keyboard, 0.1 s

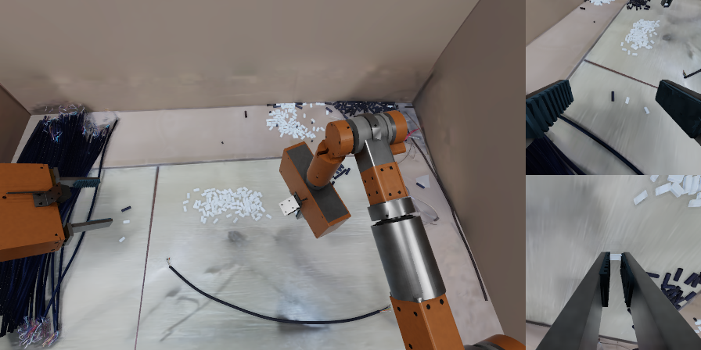R 114 577 192, 0 100 -1, -43 1 90, 10. L -303 532 187, 66 66 35, 47 0 -88, 88. Camera 615, 5 90 43, 100 -5 0

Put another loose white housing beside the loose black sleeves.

R> d3 f1 s1 e1 x10
